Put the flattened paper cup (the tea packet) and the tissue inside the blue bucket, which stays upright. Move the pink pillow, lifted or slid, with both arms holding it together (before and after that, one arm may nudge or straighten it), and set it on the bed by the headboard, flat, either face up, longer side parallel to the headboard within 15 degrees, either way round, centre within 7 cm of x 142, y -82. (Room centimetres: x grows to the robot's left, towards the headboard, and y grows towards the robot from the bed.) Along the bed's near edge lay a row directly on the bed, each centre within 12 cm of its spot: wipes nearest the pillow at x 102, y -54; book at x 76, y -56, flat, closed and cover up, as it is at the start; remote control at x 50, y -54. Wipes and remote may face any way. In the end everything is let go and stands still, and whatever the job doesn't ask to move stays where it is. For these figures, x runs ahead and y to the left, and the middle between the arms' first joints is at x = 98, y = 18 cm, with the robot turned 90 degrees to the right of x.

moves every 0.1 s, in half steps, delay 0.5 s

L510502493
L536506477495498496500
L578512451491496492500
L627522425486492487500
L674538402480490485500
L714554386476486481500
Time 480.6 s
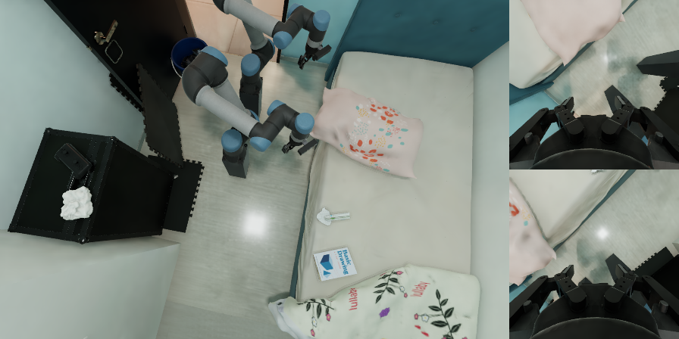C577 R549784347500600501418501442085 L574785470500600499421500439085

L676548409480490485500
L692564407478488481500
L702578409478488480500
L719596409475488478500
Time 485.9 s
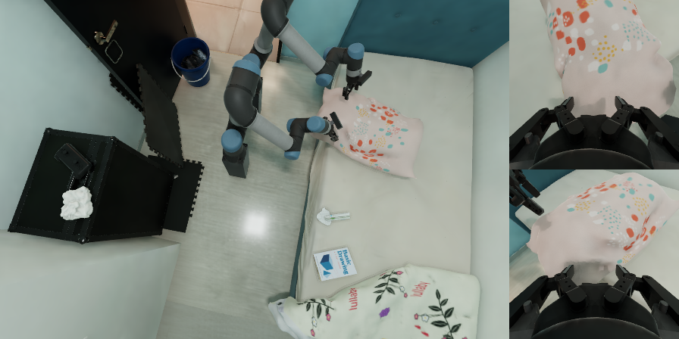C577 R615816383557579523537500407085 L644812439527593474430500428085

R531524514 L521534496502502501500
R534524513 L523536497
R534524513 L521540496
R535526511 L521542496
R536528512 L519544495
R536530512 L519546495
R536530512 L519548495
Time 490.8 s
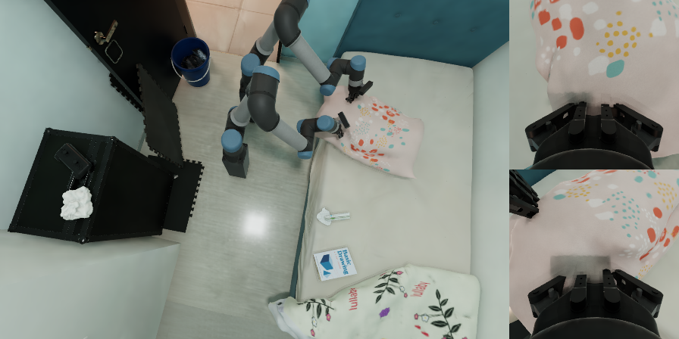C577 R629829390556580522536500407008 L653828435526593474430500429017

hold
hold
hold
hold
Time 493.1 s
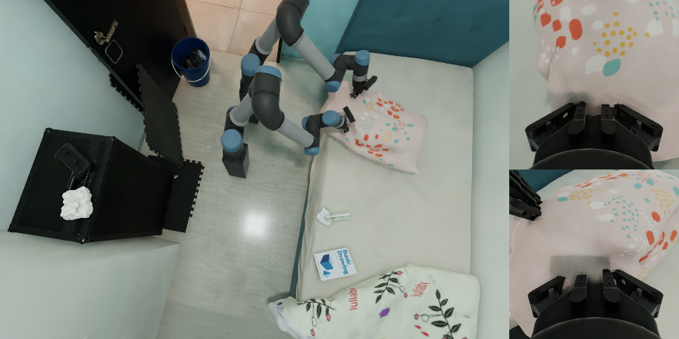C577 R638826398557579524538500408008 L660826443527593474431500427017

R533506534 L531502540500496500490
R533506534 L530502542
R533506534501496503492 L530500542499496502490
R533506534 L530500542499496502490
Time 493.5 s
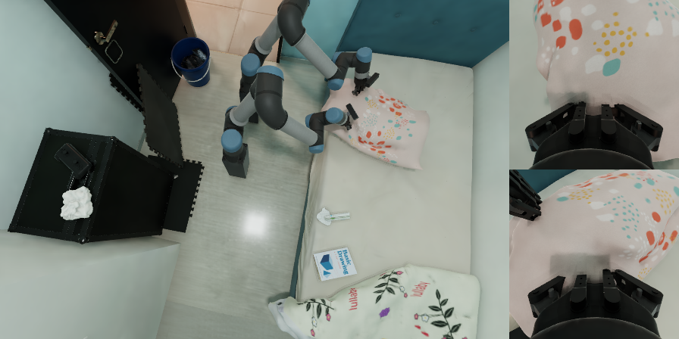C577 R642826402557579524540500408008 L663826447528593475432500426017

R535506535 L532500542
R534506532499496502492 L530500542502496501490
R534506532 L530500542
R534506532 L530500542502496501490
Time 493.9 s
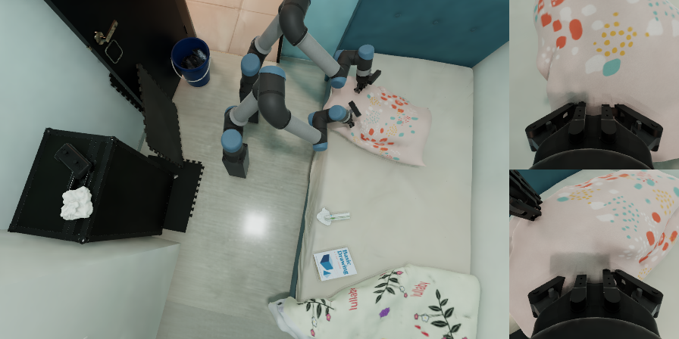C577 R646826407557578525541500409008 L667826451528593475433500425017

R533506534499496502492 L530502542
R533506534 L532502542500496500490
R533506534 L532502542
R535506535 L532502542500496500490
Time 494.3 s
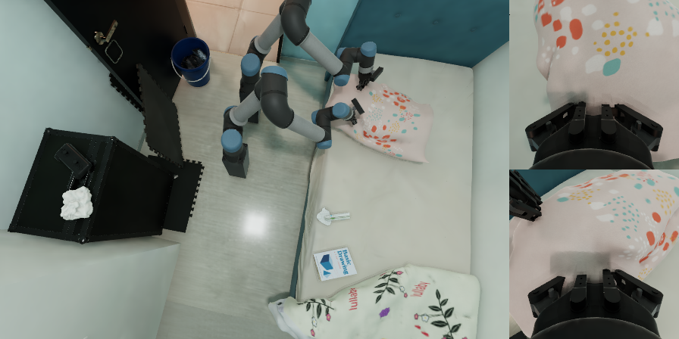C577 R651826411556579526543500410008 L670826456528593475434500424017

R535506535499496502492 L530502542
R534506532 L528502541499496502490
R534508532 L528502541
R534508532499496502492 L530500542499496502490
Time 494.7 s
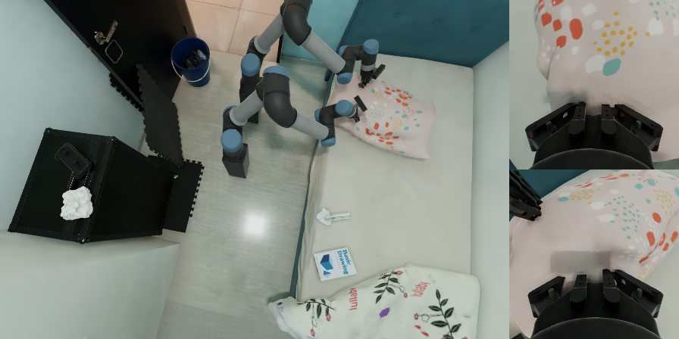C577 R655826415555579527544500410008 L674826460529593476436500424017

R534508532 L530500542
R533508534 L530500542500494500490
R533508534501496503492 L530500542
R533508534 L530500542
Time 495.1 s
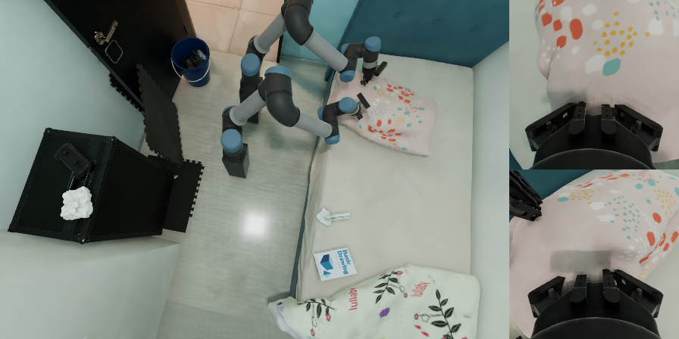C577 R659826419555579528545500411008 L677826465529593476437500423017

R533508534 L530500542
R534508532500496500492 L530500542500496500490
R533508534 L530502542
R534508532 L530502542
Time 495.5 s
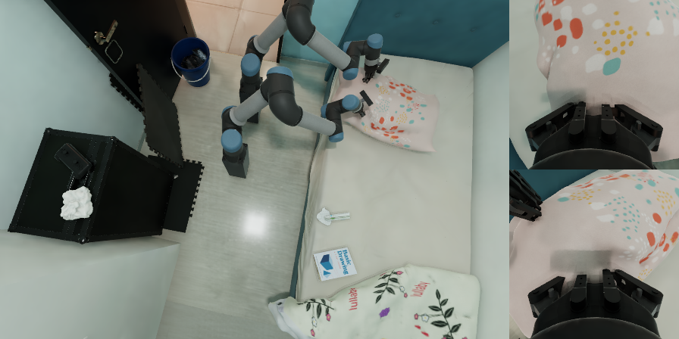C577 R663826423555579528547500411008 L681826469530593477438500422017

R533508534499496502492 L530502542499496502490
R533508534 L530500542
R533508534 L530500542499496502490
R535508535 L530500542
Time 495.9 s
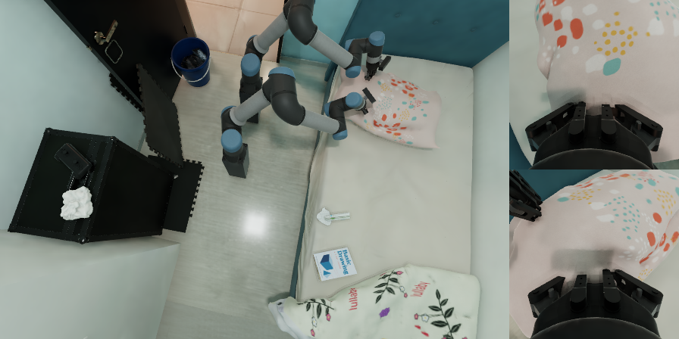C577 R667826428554579530548500412008 L684826474530593477439500421016

R536508533499496502492 L530500542500496500490
R534508532 L529500539
R534508532 L529500539500496500490
R534508532 L529500539
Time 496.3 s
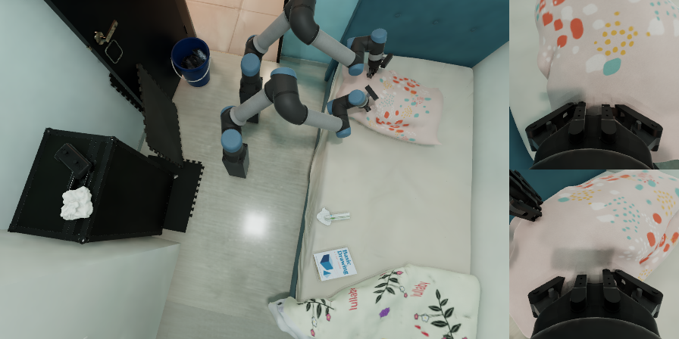C577 R671826432554579530549500413008 L688826478530593478440500420016

R534508532499496502492 L530502542500496500490
R534508532 L530502542
R533508534 L530502542500496500490
R533508534499496502492 L530502542501496503490
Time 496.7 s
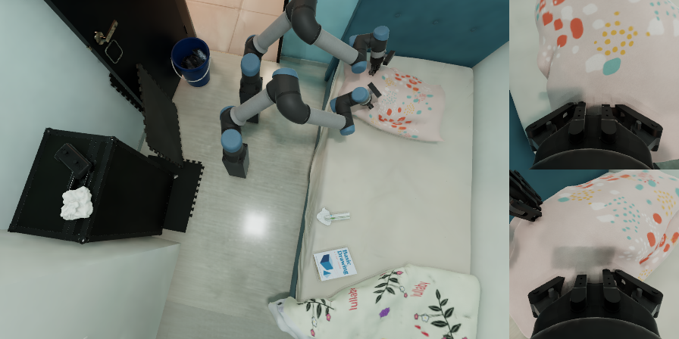C577 R676826436553579531550500414008 L691826483531593478441500419016

R533508534 L530502542
R534510532 L528500541501496503490
R534510532499496502492 L528500541
R534510532 L528500541500496500490
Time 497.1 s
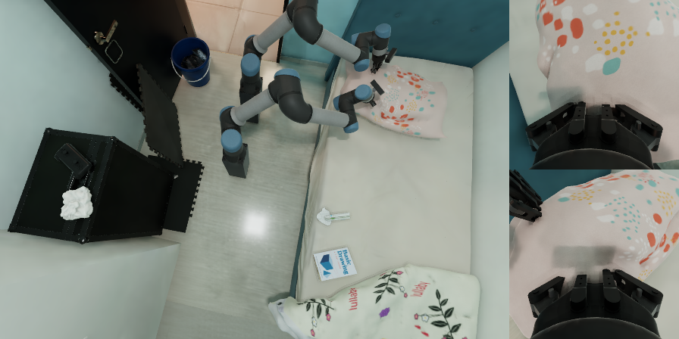C577 R680826440553579532552500414008 L695826487531593478443500418016

R534510532 L529502543
R533510534499496502492 L529502543500496500490
R533510534 L530502542
R533510534 L530502542500496500490
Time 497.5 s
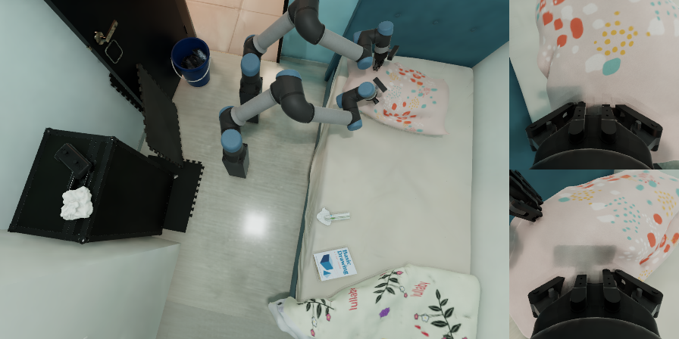C577 R684826444552579532553500415008 L698826491531593479444500417016

R536510533499496502492 L530500542
R534510532 L528500541500496500490
R534510532 L528502541
R534510532499496502492 L528502541499496502490
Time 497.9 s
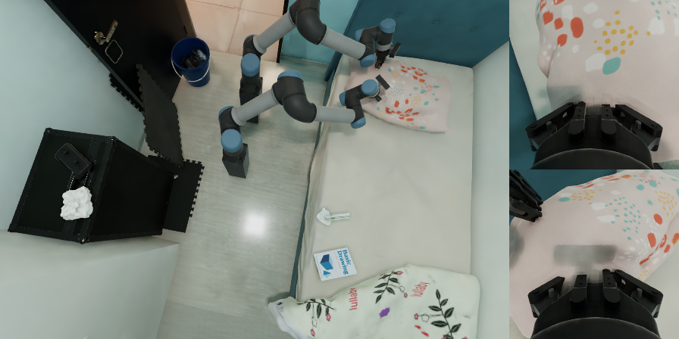C577 R688826448552579533554500416008 L702826496531593480445500416016

R534512532 L528504541
R534512532 L528504541499496502490
R533514534499496502492 L530504542
R533514534 L530504542500496500490
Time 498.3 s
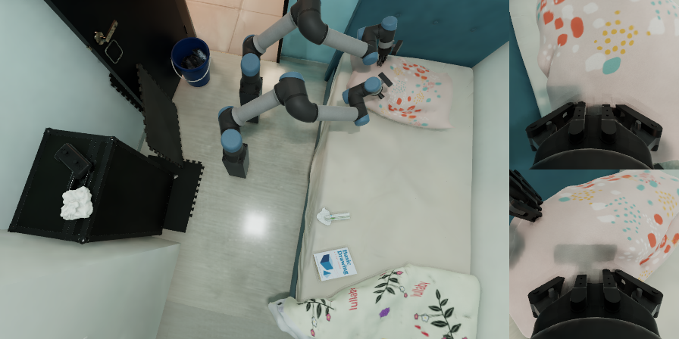C577 R692826453551579534555500417008 L705826500532593480446501416016

R533514534 L530504542
R532514532499496502492 L526504540500496500490
R529522528 L525512537
R527528527 L523518536499496502490
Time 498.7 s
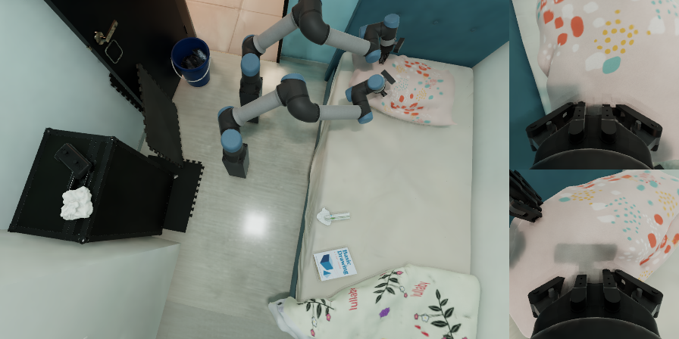C577 R697826457551579535556500417008 L709827504532593481447500415016

R525536527 L522526534
R525540527499496502492 L520530533
R520534520 L515524526
R512528512501498503540 L511518520500498500540
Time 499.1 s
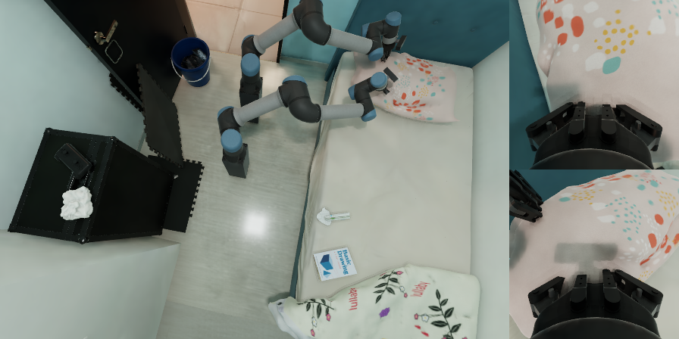C577 R701826461551579535558500418008 L712827509532593481449500414015

R507522505501498503540 L505510513500498500540
R504518502499500502540 L502506510500498500540
R500514500499500502540 L501504507500498500540
R501512498499500502540 L501502507500498500540
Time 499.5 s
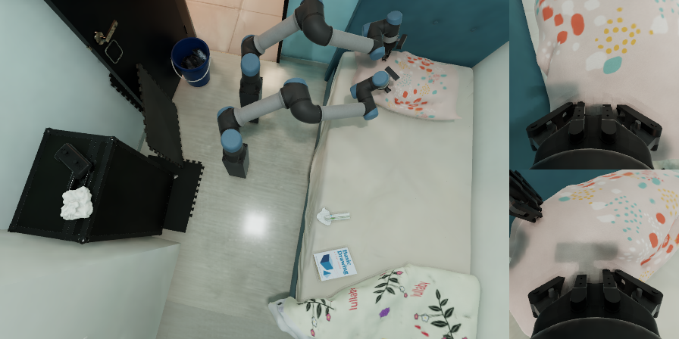C577 R704829464550579536559500419008 L715830512532593481450500414013

R499510497499500502540 L500502504500500500540
R498506499500500500539 L500502504500500500540
R498504499500500500537 L499502502500500500537
R500502500500500500531 L500502500500500500537
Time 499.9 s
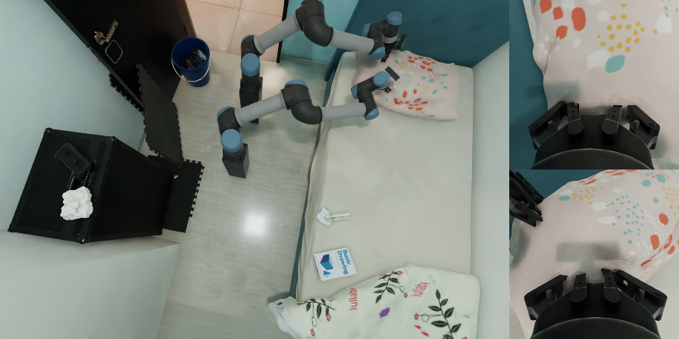C577 R705831465550579537559500419032 L715831513532593481450500413025

R500500500500500500519 L500502500500500500529
L500502500500500500514
L498500499
L498500499
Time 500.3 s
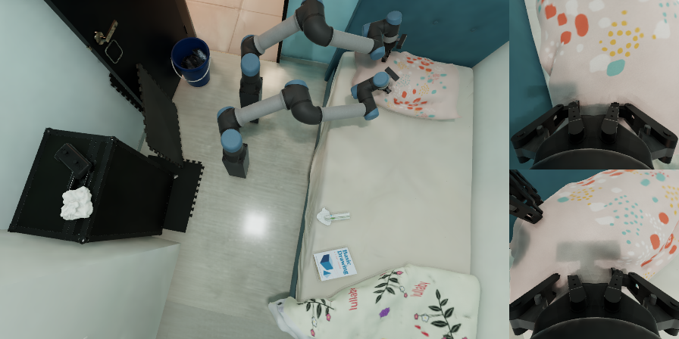C577 R705832465549579536559500419066 L716831514533593482451500413056

hold
hold
hold
hold
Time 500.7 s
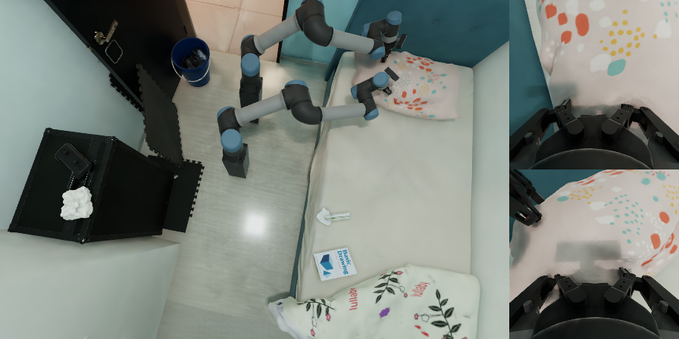C577 R705832465549579536559500419085 L716831514533593482451500413085

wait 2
R495488496 L497484501
R491478492 L495472502
R487468490 L492462503
R487468490 L494464504
R486464487 L490462507
R486460487 L490458507
R484456486 L490454509
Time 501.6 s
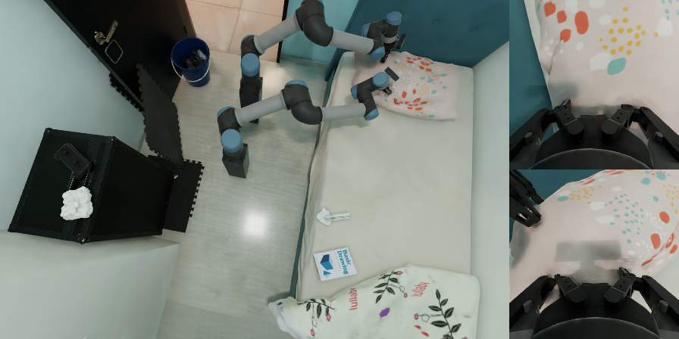C577 R705832465549579536559500419085 L715831514533593482451500413085

R483454484 L488450508
R481452483 L487448510
R484458486 L490454509
R482456486 L490452509
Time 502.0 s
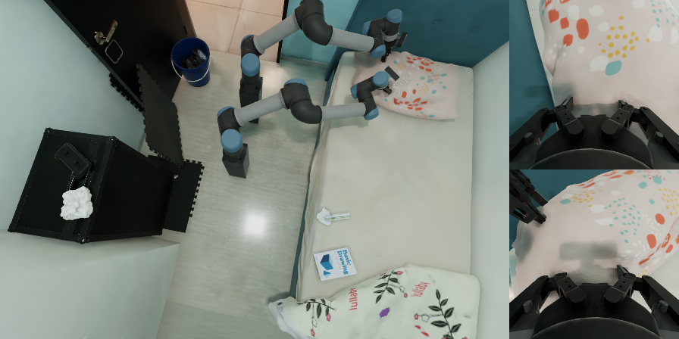C577 R703829464549579536559500419085 L714827514533593482451500413085

R482456486 L490452509
R484458486 L490452507
R488466488 L493460506
R491474492 L496470505
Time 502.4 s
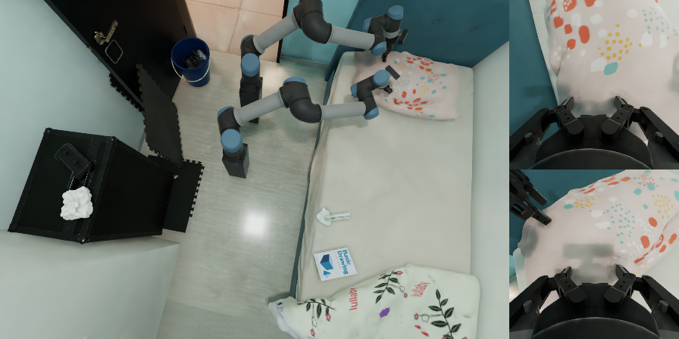C577 R701824462549579536559500419085 L713822515532593482451500413085

R494482493 L497480503
R498488495 L499486502
R499490497 L499488502
R499492497 L500492500
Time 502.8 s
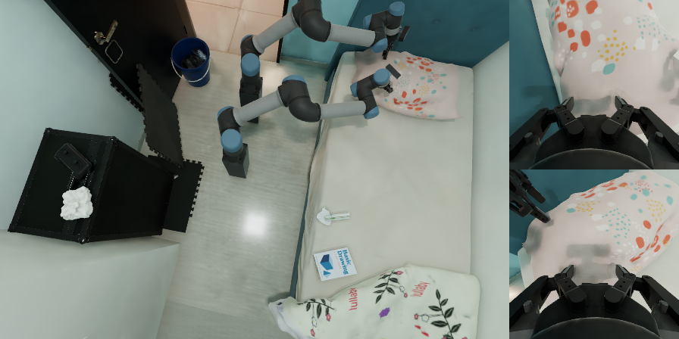C577 R699820461549579536559500419085 L712818516532593482451500413085

R499494497 L500494500
R499496497
hold
hold
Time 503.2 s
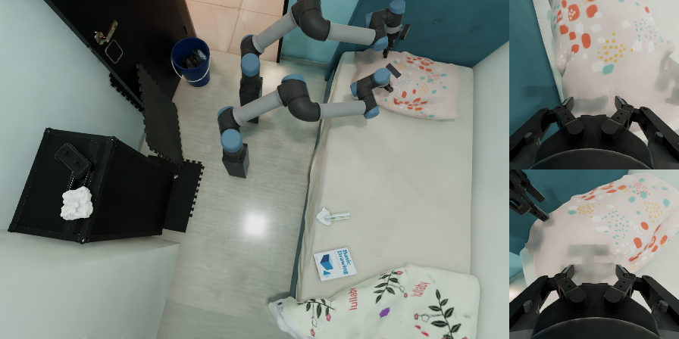C577 R698818461549579536559500419085 L711816516532593482451500413085

hold
hold
hold
R507504475497502501500
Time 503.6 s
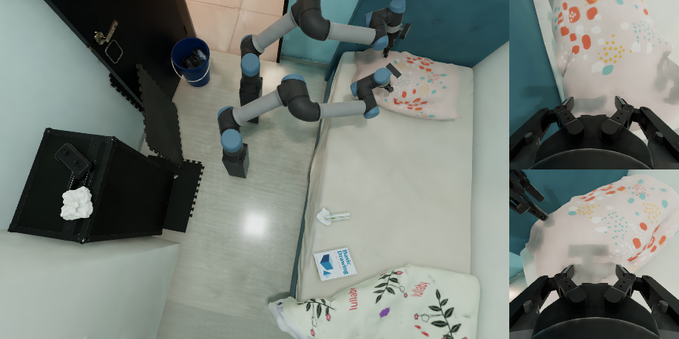C577 R698818460549579536559500419085 L711815516533593482451500413085

R519510403494508504500
R531522291485516509500
R532534158478526516500
R525530194480522515500
R514524264485518513500
R492530191481522518500
R489524261487516514500
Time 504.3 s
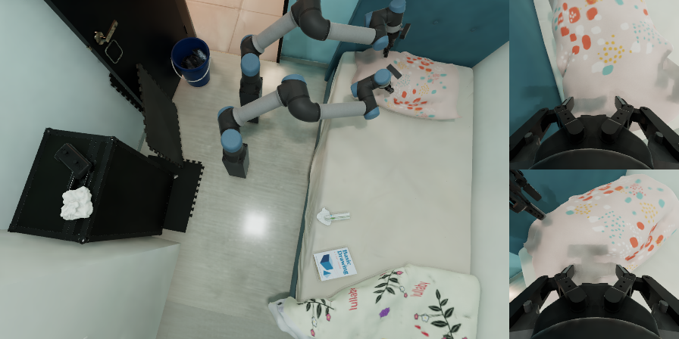C577 R700818454549580534558499418085 L711815516533593482451500413085

R457536131481526524500
R458530204485520520500
R463522272488516517500
R417530182485522524500
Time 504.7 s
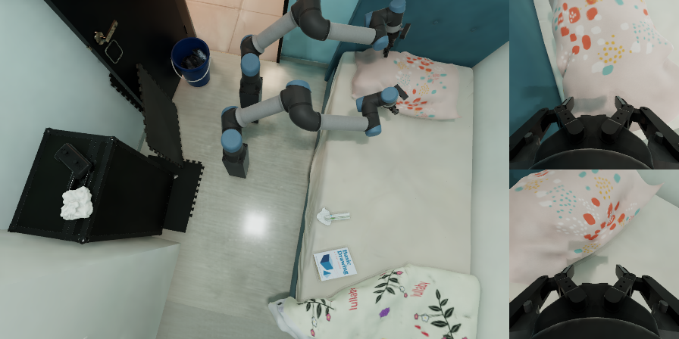C577 R703821419547585523550496414085 L711815516533593482451500413085

R429524250487518519500
R437520300491514516500
R381530205489520526500
R400524266491516520500
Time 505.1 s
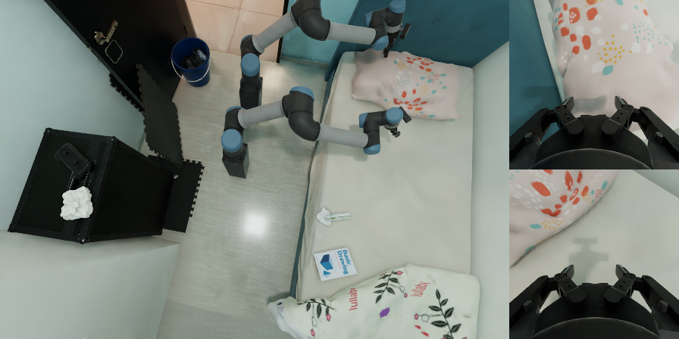C577 R700825381542590513543494410085 L711815516533593482451500413085

R417520311493514516500
R352526230493520525500
R377522288495516522500
R295530202494522533500
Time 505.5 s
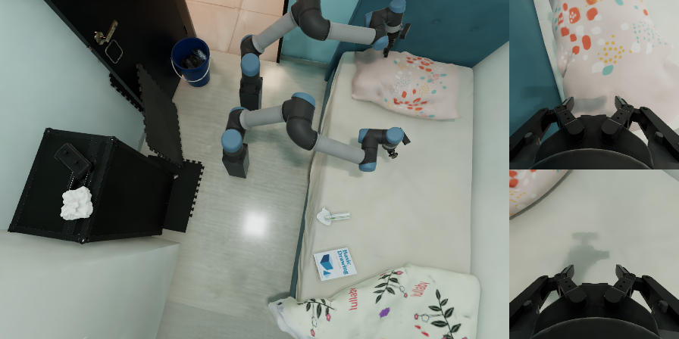C577 R692828353536593506537492407085 L711815516533593482451500413085

R330524266497518527500
R366518328498512519500
R314522296500516524500
R353516348500512520500
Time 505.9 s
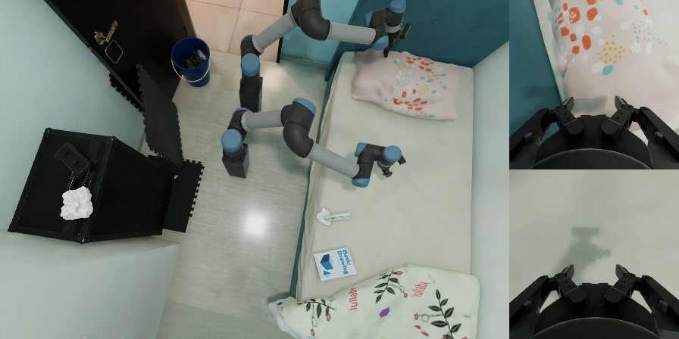C577 R678830323528596501531492405085 L711815516533593482451500413085

R291522305501516527500
R331516352502514521500
R299518342505516524500
R297518356507514523500
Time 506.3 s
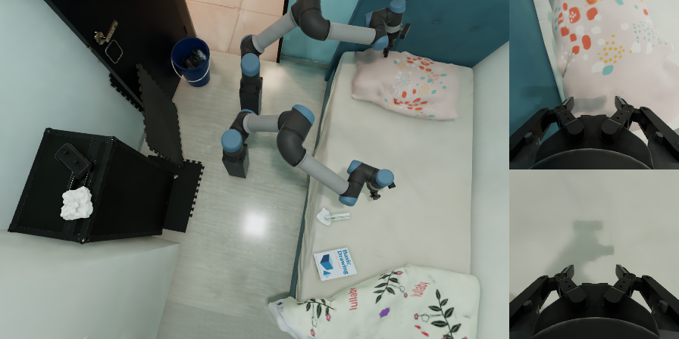C577 R659833296518598498525493403085 L711815516533593482451500413085

R320516382506512520500
R368512418504508515500
R416506452502506510500
R456504476502504505500
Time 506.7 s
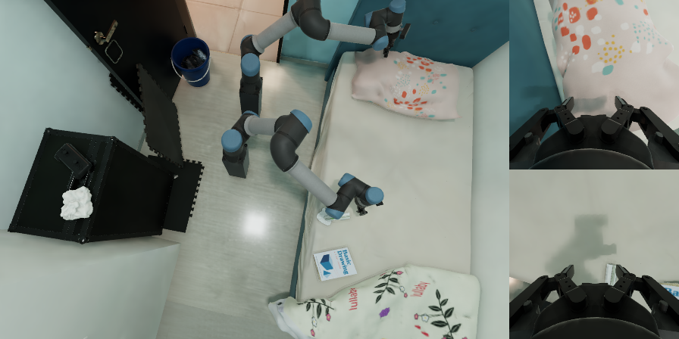C577 R637835275508600498519496402085 L711815516533593482451500413085

R478502490
R489502495
R495502498
hold
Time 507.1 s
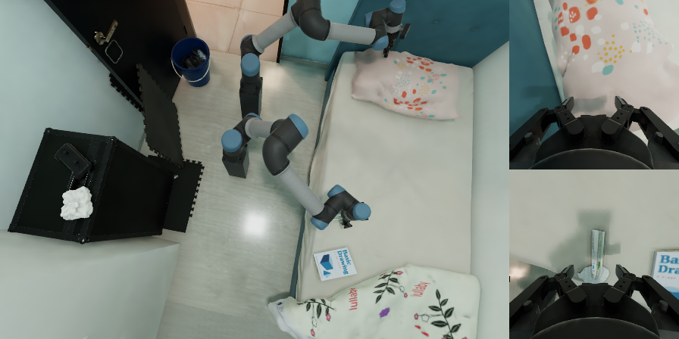C577 R617837262501600500515499401085 L711815516533593482451500413085

hold
hold
L488486501501498503500
L455452502501488507500
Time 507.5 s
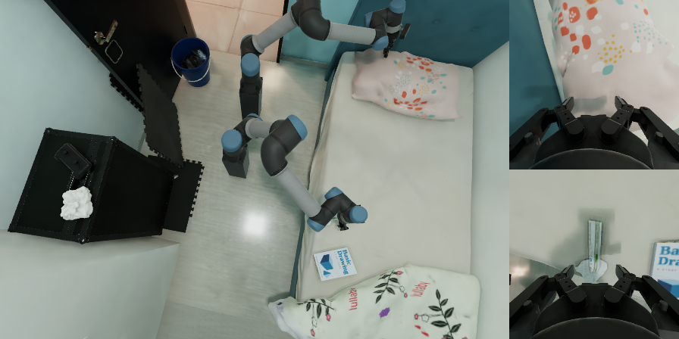C577 R615837260500600500514500401085 L711815516533593482451500413085

L405406502504476515500
L343356503506464520500
L285320506509452524500
L317350505509460519500
L288348510511456520500
L278360512512456518500
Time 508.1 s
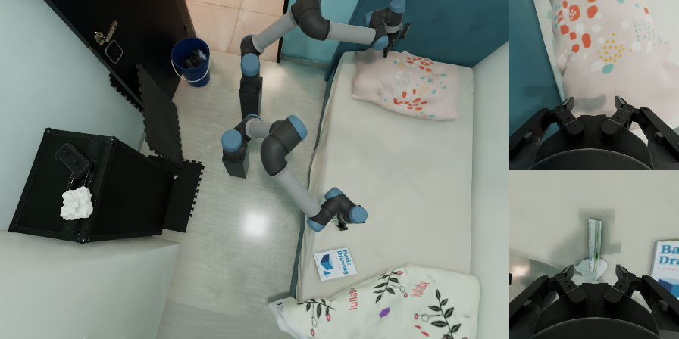C577 R614837260500600500514500401085 L709813516531593483453499412085

L323392510510466513500
L325402510510468513500
L360426510509474508500
L399448506506482507500
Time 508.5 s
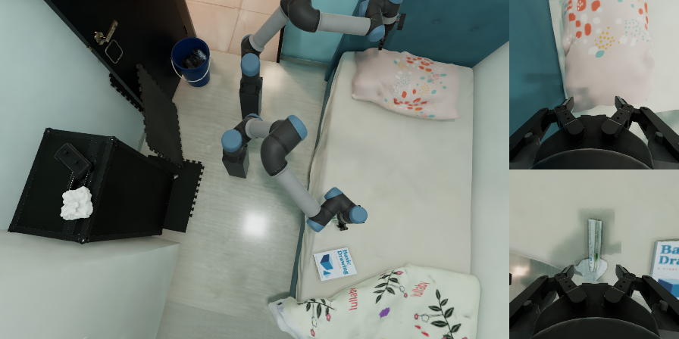C577 R614837260500600500514500401085 L687795517524597491469499405085

L435464504505488504500
L464476502502494501500
L480484500
L489488500
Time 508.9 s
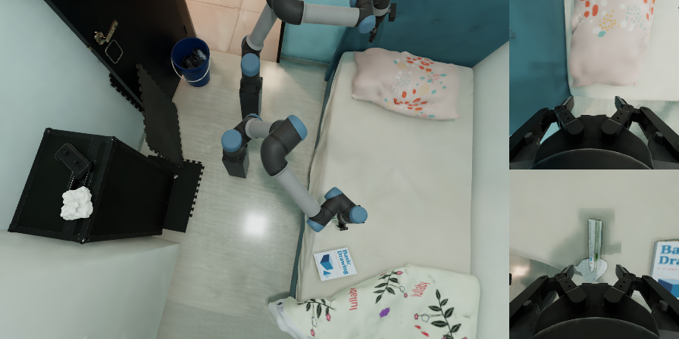C577 R615837260500600500514500401085 L665783519519598498484502401085

L494490499
L496492498
L498494499
L500496500
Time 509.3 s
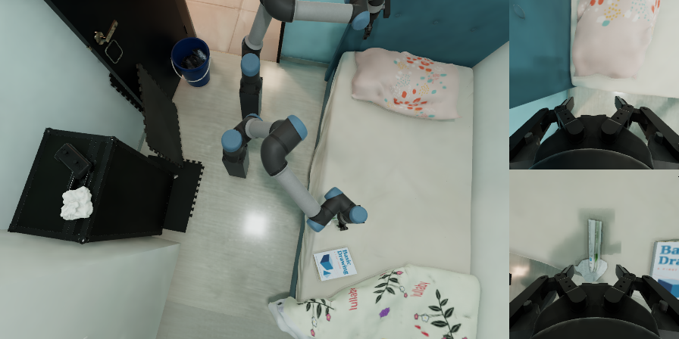C577 R615837260500600500514500401085 L657780519517599501489503401085

hold
hold
hold
hold
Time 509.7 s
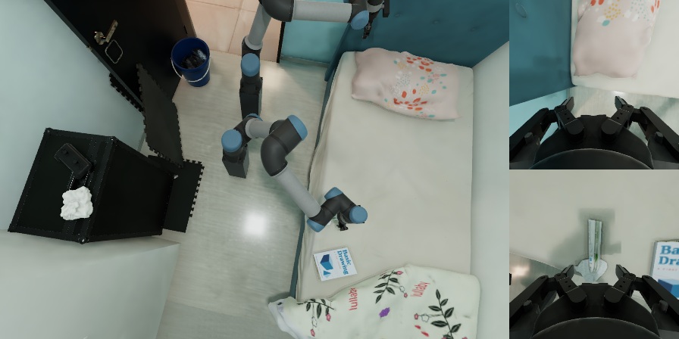C577 R615837260500600500514500401085 L656779519517599501489503401085

R508508501500500500491
R516516503500500500491
R524524504500502500491
R526524505
R529528504500502500482
R531532505500502500485
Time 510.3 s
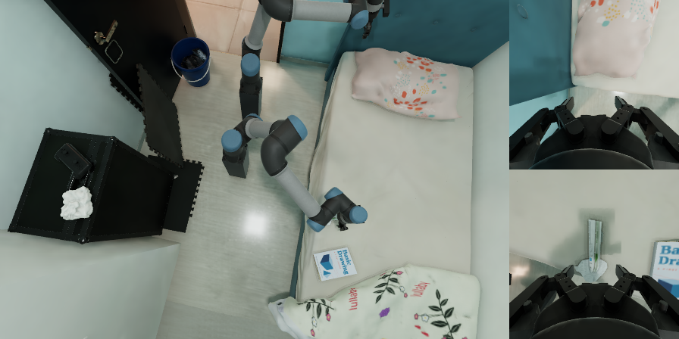C577 R615837260500600500514500401085 L656778519517598501489503401085

R531534505500502500485
R531538503500502500485
R531538503500502500495
R531538503
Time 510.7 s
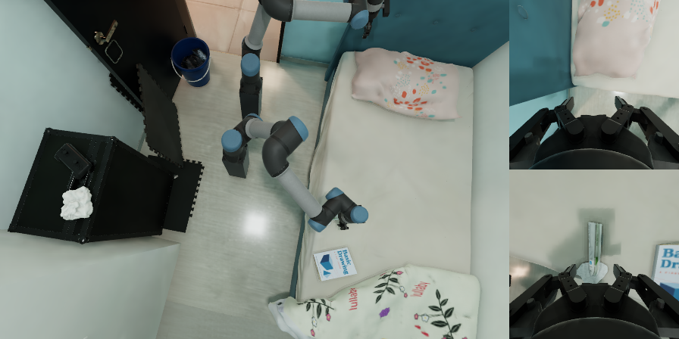C577 R617840261500600500513500401076 L656778519517598501489503401085

R525530502
R518532504
R512536503
R508538501
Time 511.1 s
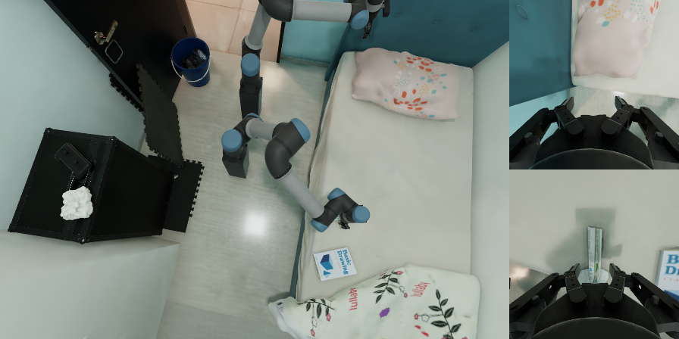C577 R621844261500600500513500401061 L657778519517598501489503401085

R506536501
R502532501
R501526503
R498522504
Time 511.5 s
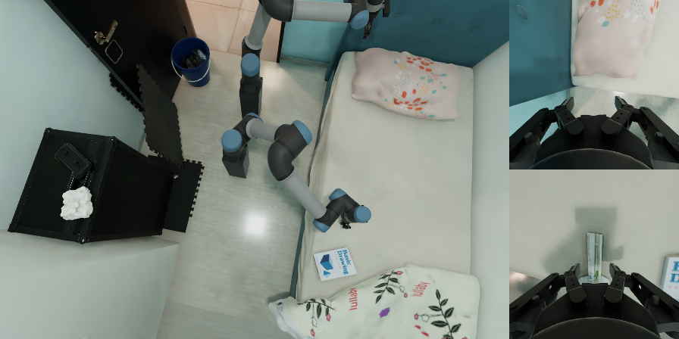C577 R624848261500600500512500401061 L657778519517598501489503401085

R498518504
R497514503
R497510503
R497508503500502500460
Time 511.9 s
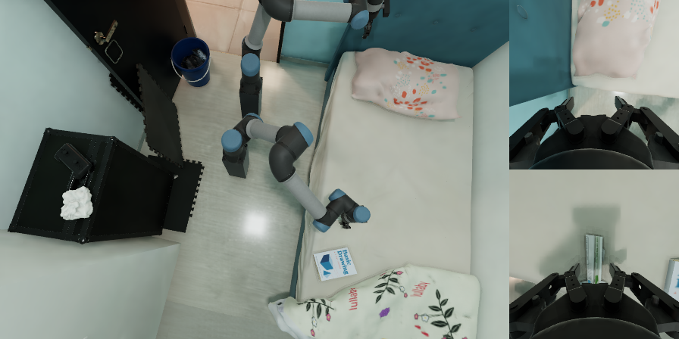C577 R625852261500600500512500401061 L657778519517598501489503401085

R497506503500502500460
R497506503500502500460
R497504503
R499502502500500500460
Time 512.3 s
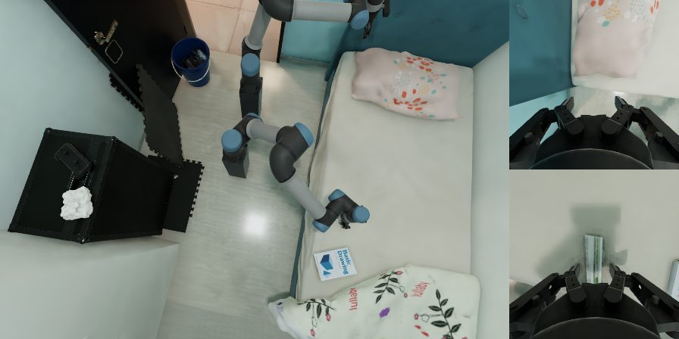C577 R625853261500600500512500401061 L657778519517598501489503401085

R500500500500500500466
R500498500502500501469
R500498500502500501469
R500498500502500501469
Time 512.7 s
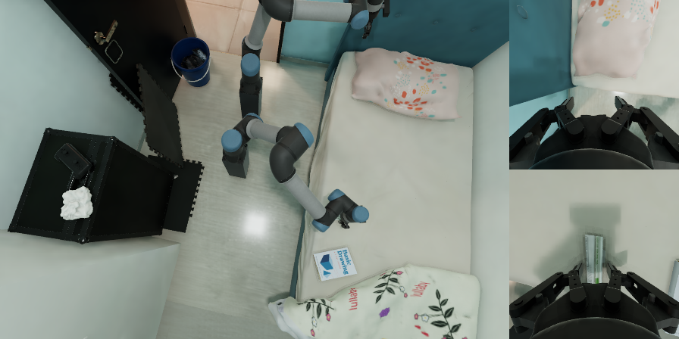C577 R625854261500600500511500401035 L657778519517598501489503401085

hold
R500488500
R501476498
R501464498
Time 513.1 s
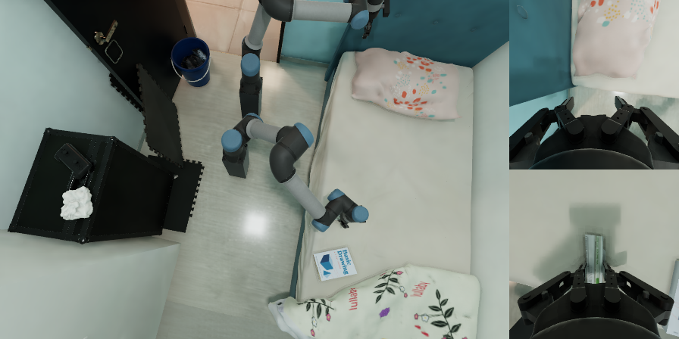C577 R624854262500600500511500401031 L657778519517598501489503401085

R502464496
R502454496
R502450495
R502448495
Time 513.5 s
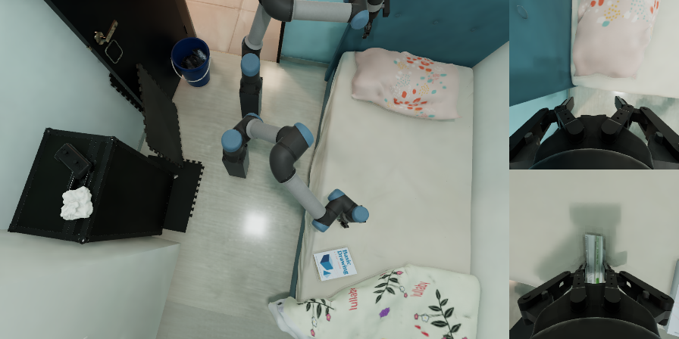C577 R624854262499600501511501401031 L657778519517598501489503401085

R504456495
R504464495
R504472495
R504478495
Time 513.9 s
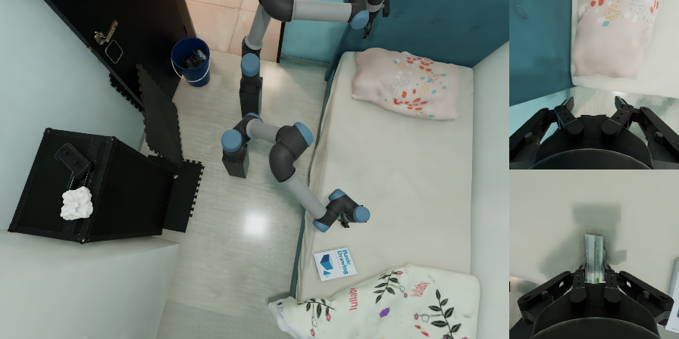C577 R624851262499600502511502401031 L657778519517598501489503401085

R504482495
R504484495
R502490496
R502494496
